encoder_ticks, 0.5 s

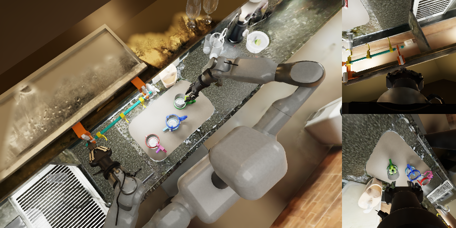R joints 98 37 -146 113 -75 34 26, 417 -204 184, 18 47 -86, -68 69 24, 55. L joints -46 2 39 -144 51 -47 68, 439 328 475, 94 16 -31, -6 95 29, 0. Camera 132 133 1272, 23 -18 -96, -62 -79 0
3161,2472,390,3332,1196,2435,2349,55,1526,2071,2495,415,2626,1518,2824,0

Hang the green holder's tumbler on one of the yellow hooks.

3174,2534,338,3350,1157,2388,2344,56,1526,2071,2495,415,2626,1518,2824,0
